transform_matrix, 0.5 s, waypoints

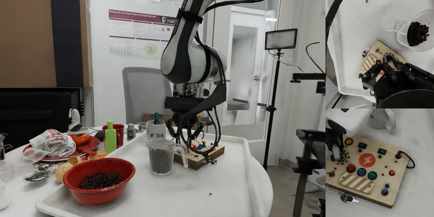R 544 -114 57, 2 0 -100, 96 26 2, 22. Camera 361 491 293, 39 -90 -17, -92 -40 2
matrix: -0.264 0.964 0.018 0.544 0.964 0.264 0.000 -0.114 -0.005 0.017 -1.000 0.057; gripper: 0.022

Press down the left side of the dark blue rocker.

matrix: -0.199 0.980 0.000 0.536 0.980 0.199 -0.005 -0.115 -0.005 -0.001 -1.000 0.083; gripper: 0.046
